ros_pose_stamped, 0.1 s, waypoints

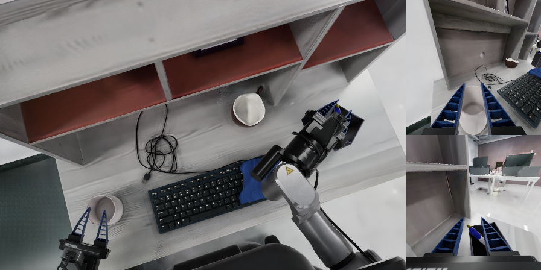R 343 -449 169, 49 -85 -21, -86 -50 1, 38. L 281 246 128, 87 -50 -4, -50 -87 0, 36. Camera 200 -18 1065, 21 -7 -98, -30 -95 0
right_pose: {position: {x: 0.3434, y: -0.4491, z: 0.1689}, orientation: {x: 0.675, y: -0.384, z: 0.545, w: 0.317}}
right_gripper: {position: 0.0384}
left_pose: {position: {x: 0.2814, y: 0.2463, z: 0.1284}, orientation: {x: 0.698, y: -0.186, z: 0.668, w: 0.178}}
left_gripper: {position: 0.0363}

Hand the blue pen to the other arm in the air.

right_pose: {position: {x: 0.3486, y: -0.4577, z: 0.1418}, orientation: {x: 0.673, y: -0.387, z: 0.545, w: 0.316}}
right_gripper: {position: 0.0380}
left_pose: {position: {x: 0.2818, y: 0.2462, z: 0.1277}, orientation: {x: 0.697, y: -0.185, z: 0.669, w: 0.179}}
left_gripper: {position: 0.0362}
